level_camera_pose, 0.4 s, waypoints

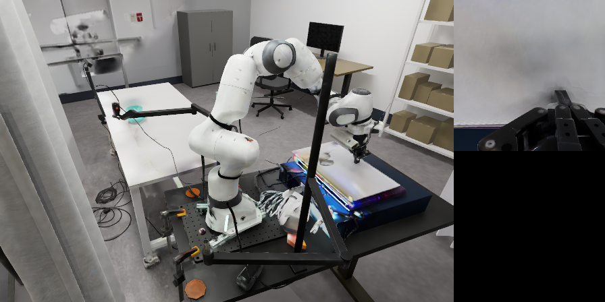R 588 679 1050, 22 97 9, -33 -1 94, 0. Camera 836, 0 51 86, 100 0 0
R647670512522597509467499594000

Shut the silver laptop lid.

R649670515522597508463500593000
